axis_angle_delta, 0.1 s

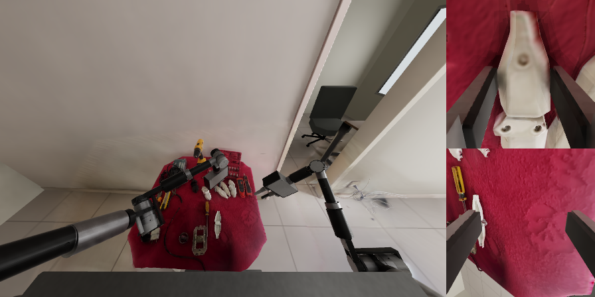R 487 -191 117, 0 65 -76, 0 -76 -65, 50. L 593 38 21, -1 0 -100, 71 -70 -1, 29. Base. Camera 139 1 718, 77 0 -63, 0 -100 0

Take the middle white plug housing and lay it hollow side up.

right position: 0.0 0.8 0.1; rotation: 1.00 -0.04 0.00 2.6; gripper: 5.0
left position: -0.1 -0.1 3.6; rotation: -0.90 -0.15 -0.42 1.3; gripper: 0.0
base: 0.0 0.0 0.0
